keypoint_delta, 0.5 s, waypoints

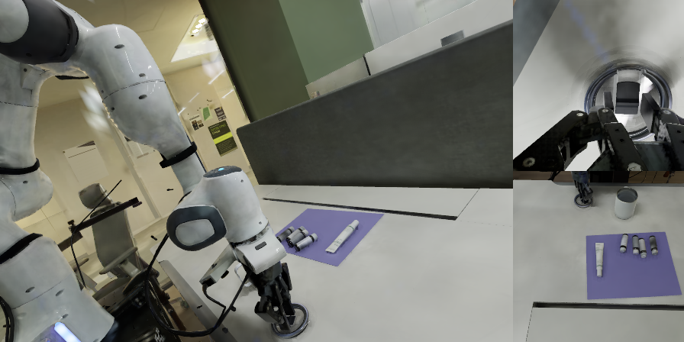R -101 411 474, 0 100 0, 41 0 91, 34. Camera 429, -8 19 98, 92 39 0

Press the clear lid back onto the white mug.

R499501499514499531487499469
